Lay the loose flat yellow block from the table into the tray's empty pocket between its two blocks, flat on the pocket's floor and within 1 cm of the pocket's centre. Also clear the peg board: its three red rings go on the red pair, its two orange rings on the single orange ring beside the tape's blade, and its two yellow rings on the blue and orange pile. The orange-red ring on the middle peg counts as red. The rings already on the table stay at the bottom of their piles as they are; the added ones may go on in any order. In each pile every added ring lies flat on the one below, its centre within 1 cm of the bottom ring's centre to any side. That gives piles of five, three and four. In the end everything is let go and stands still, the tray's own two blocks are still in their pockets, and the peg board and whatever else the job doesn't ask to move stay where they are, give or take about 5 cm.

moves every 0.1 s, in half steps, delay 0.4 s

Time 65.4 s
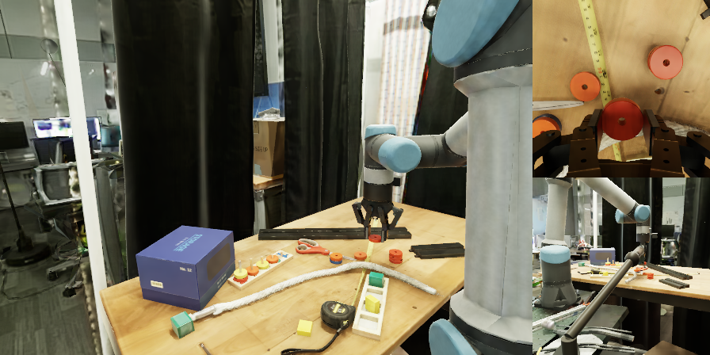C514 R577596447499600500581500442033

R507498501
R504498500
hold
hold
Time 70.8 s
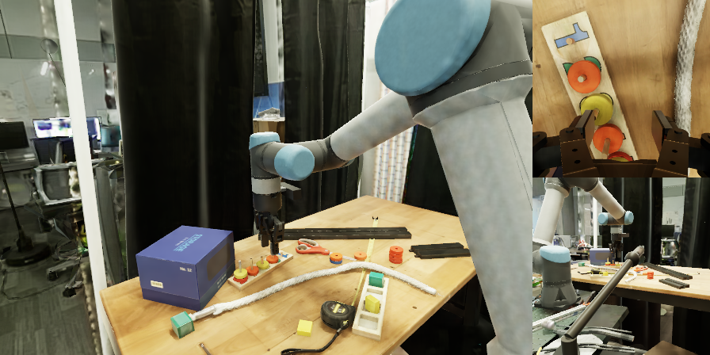C514 R492596438500600500543500410048

R486496498
R490496498
R493496499
R496496500
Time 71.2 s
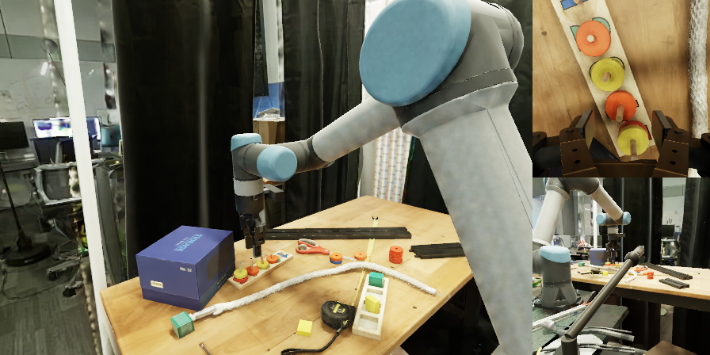C514 R485596437500600500541500409048

hold
hold
hold
hold
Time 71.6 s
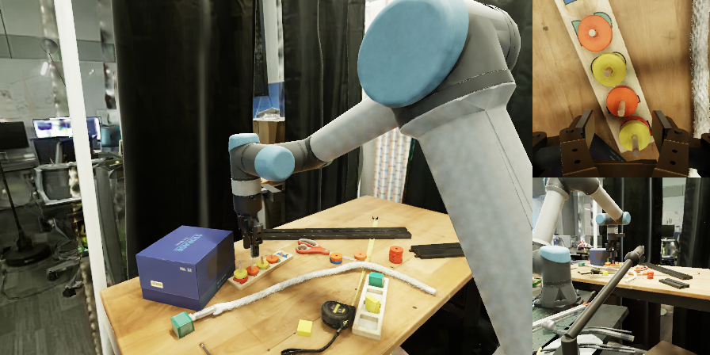C514 R484596437500600500541500409048

hold
R500512500
R500522500
R500542500
R502560499
R502566499
R502570499
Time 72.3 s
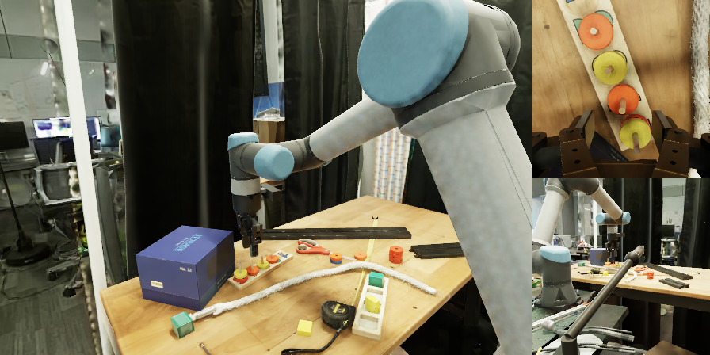C514 R484596437500600500541500409048

R503562496
R503556496
R503544496
R503534496
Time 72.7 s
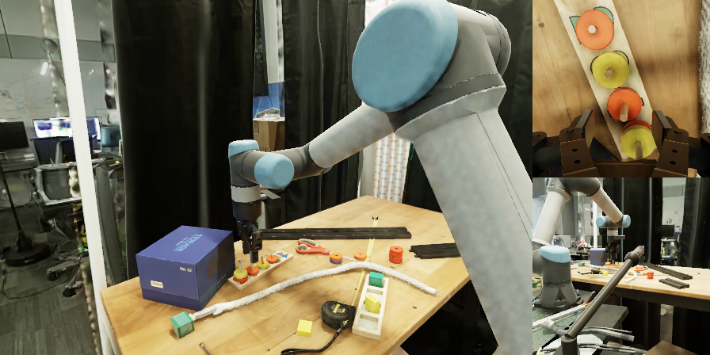C514 R484602437500600500541500409048

R502524499
R502516499
R502510499
R503506496
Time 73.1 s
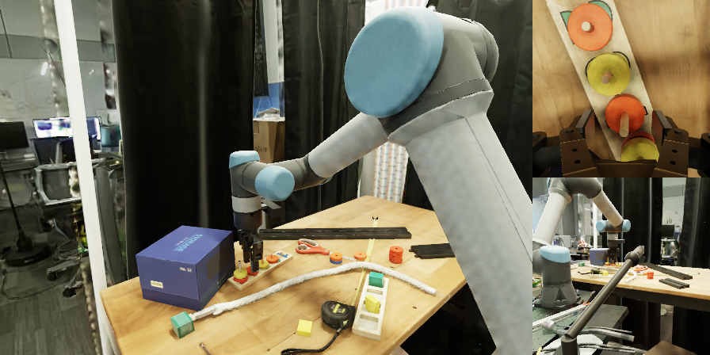C514 R484608437500600500541500409048

R503506496
R503504496
R502504499
hold
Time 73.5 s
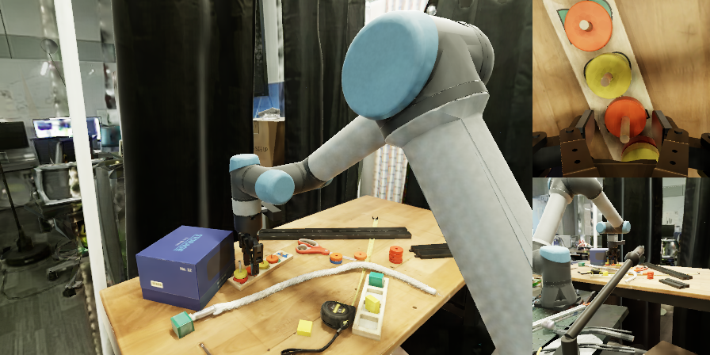C514 R484610437500600500541500409048

hold
hold
hold
hold
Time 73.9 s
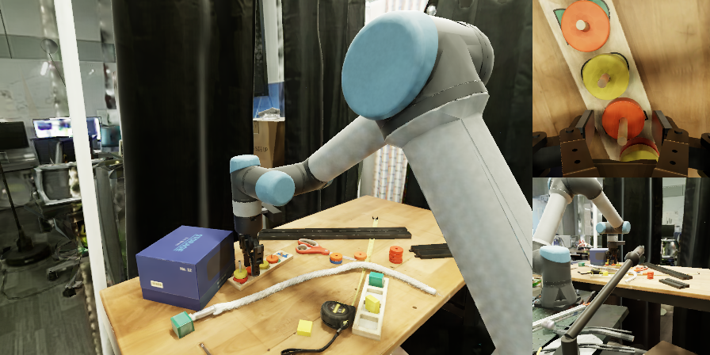C514 R484610437500600500541500409048

R500498500500500500467
R500498500500500500467
R500496500500500500467
hold
R500488500500500500482
R500480500500500500482
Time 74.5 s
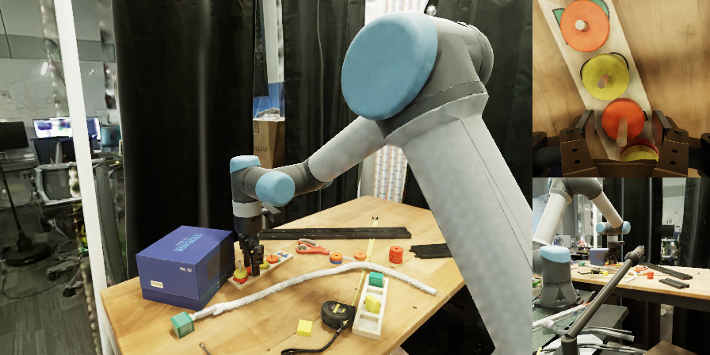C514 R484610437500600500541500409041

R500456500502500499482
R499432503
R499406503
R499388503
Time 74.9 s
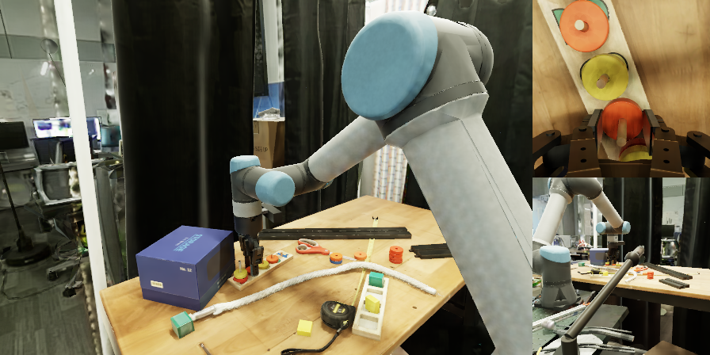C514 R484610437500600499541499409033

R530390510
R560396516
R614424529501502502490
R658450541
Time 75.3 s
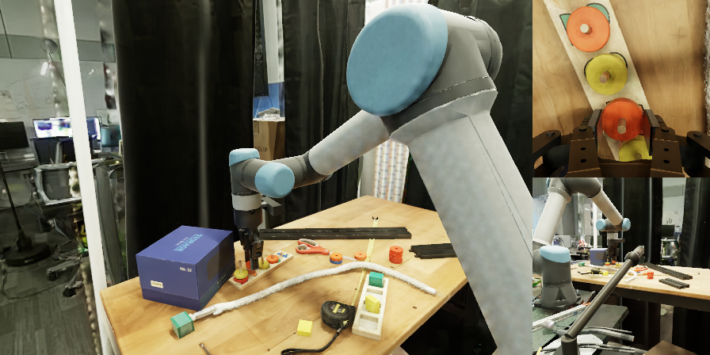C514 R484601437500600499541499409033

R690478547501504502490
R710498550501506502490
R720510554501508502490
R725516554503508501490
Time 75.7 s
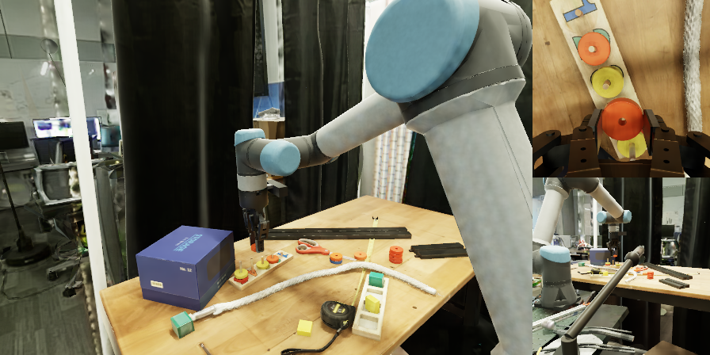C514 R493592439500600500541500409033

R724518552502508499490
R721520551502508499490
R701518546500508500490
R680516541500508500490
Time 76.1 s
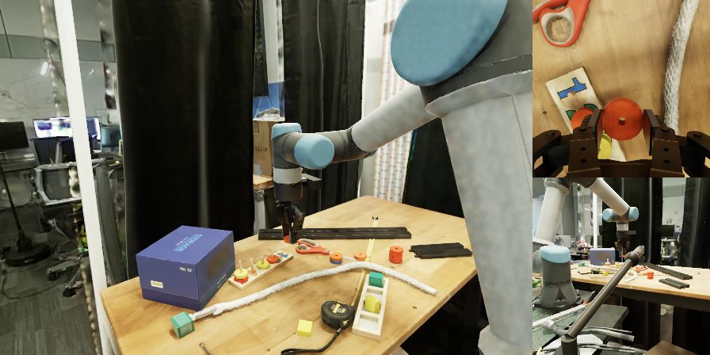C514 R518592446500600499539500408033

R639512530
R604508523
R568504515
R543500509
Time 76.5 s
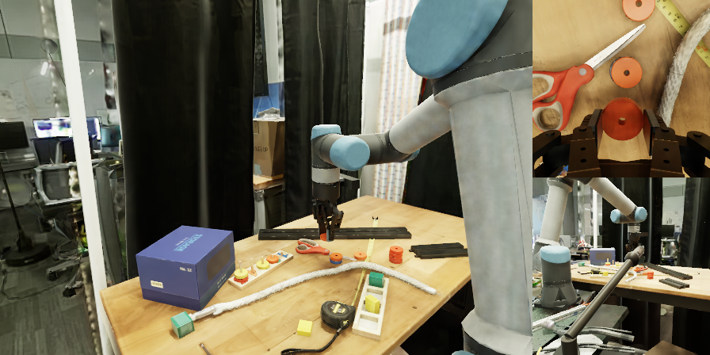C514 R543595452500600499536500407033

R525498505
R513498503
R507496501
R503496501
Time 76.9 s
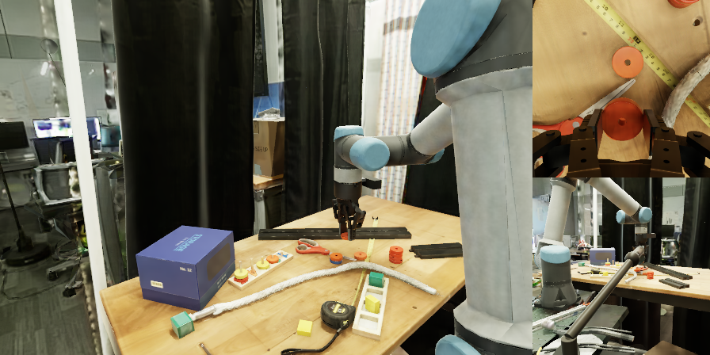C514 R556596455500600499534499406033

R503496501
hold
hold
hold
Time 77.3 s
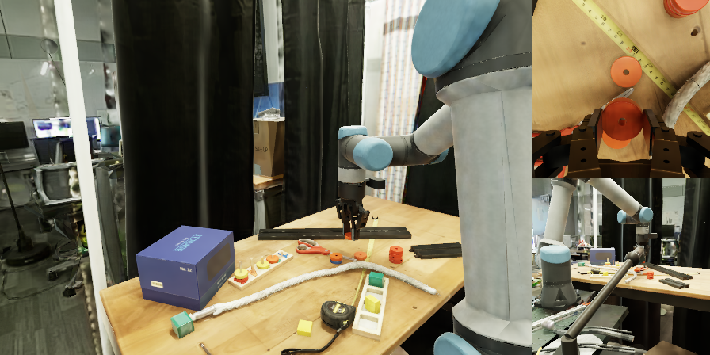C514 R557596455500600499534499406033

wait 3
R507504501
R515508503
R530522507
R543536509
R542550508
R539562507
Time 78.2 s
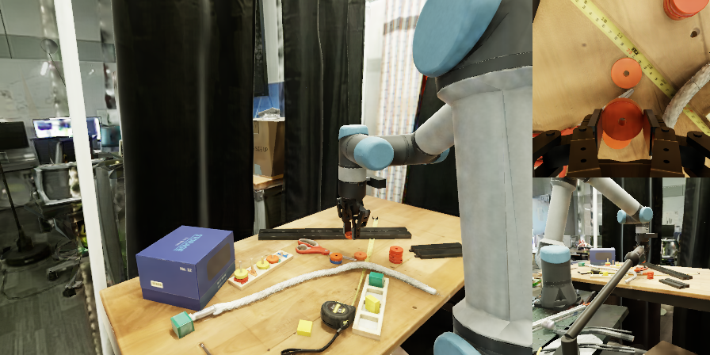C514 R557596455500600500534500406033

R527564504
R519564502
R510558502
R506550499
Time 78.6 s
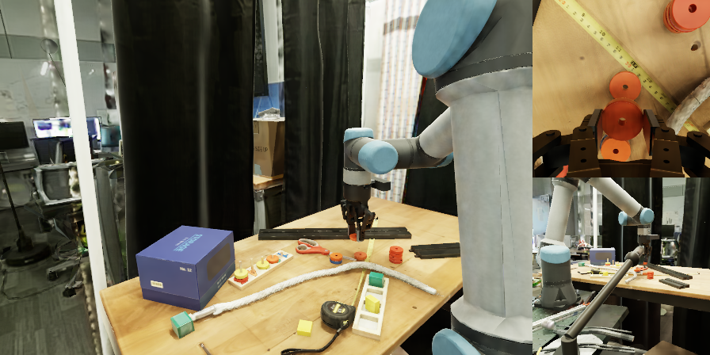C514 R562600456500600500534500406033

R502540499
R502530499
R502522499
R502516499
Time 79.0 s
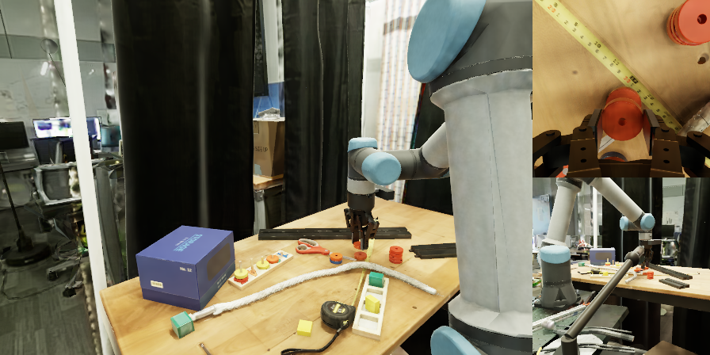C514 R564606456500600500534500406033

R502512499500500500515
R501510497500500500515
R499508498500500500515
R499506498500500500515
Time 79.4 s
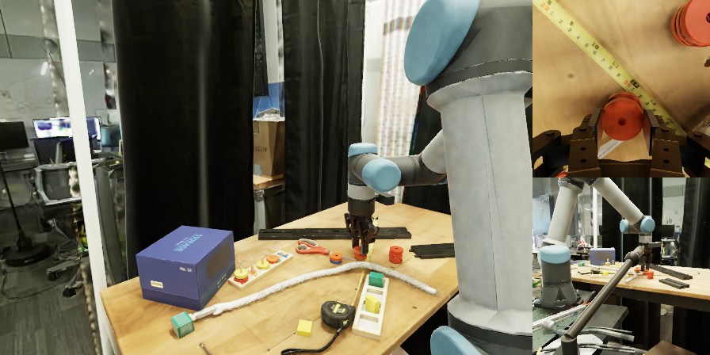C514 R564609456500600500534500406033

R500504500500500500509
hold
hold
hold
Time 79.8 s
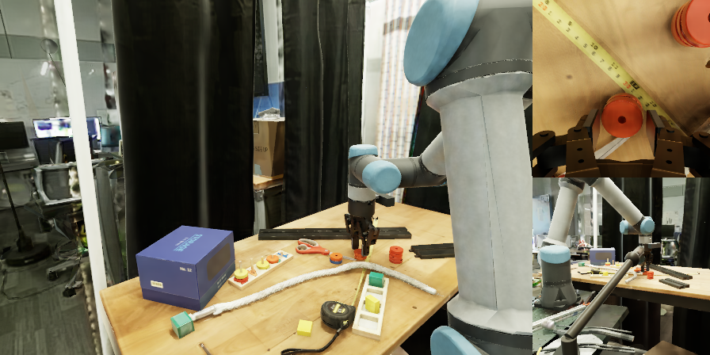C514 R564610456500600501534501406048

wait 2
R500488500
R500478500
R492454497
R483430497
R444416486500506500500
R406410474500512500500
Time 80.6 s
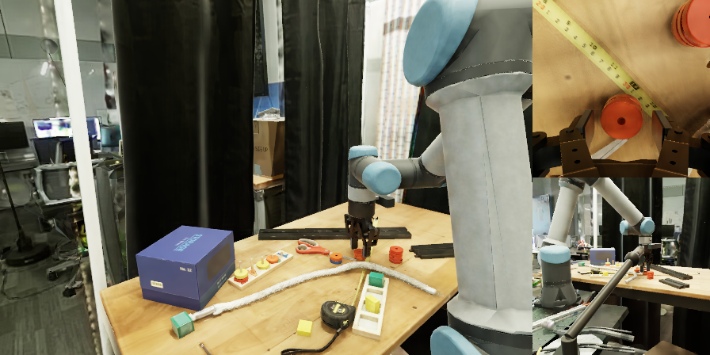C514 R564610456500600500534500406048

R361424461500522500500
R326442450502528499500
R303460444502536499500
R289474439502542499500
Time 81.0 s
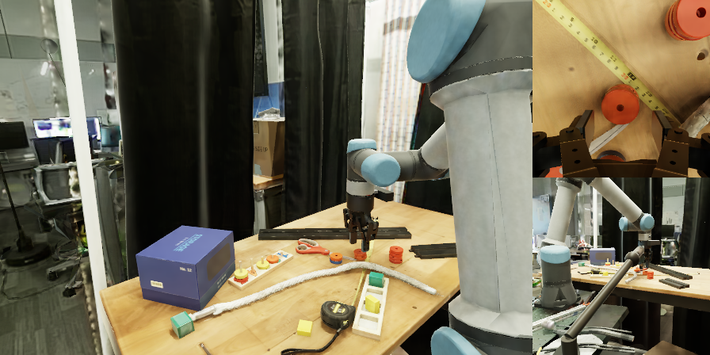C514 R561603455500600500533500405048

R283482436502546499500
R279490433500548500500
R278492431500550500500
R278494431501550502500
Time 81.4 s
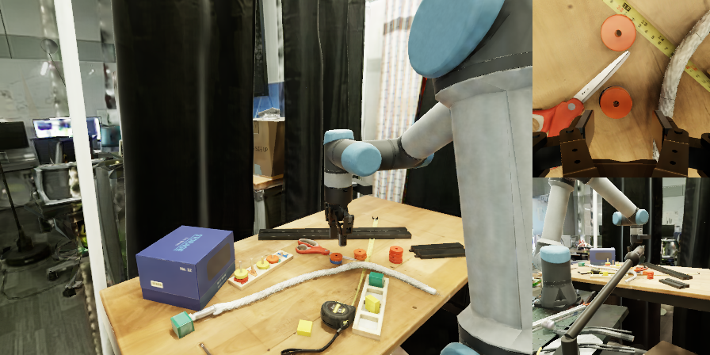C514 R540597449500600500520500402048

R281496432501548502500
R285496435501544502500
R308498441500538500500
R327498447500534500500
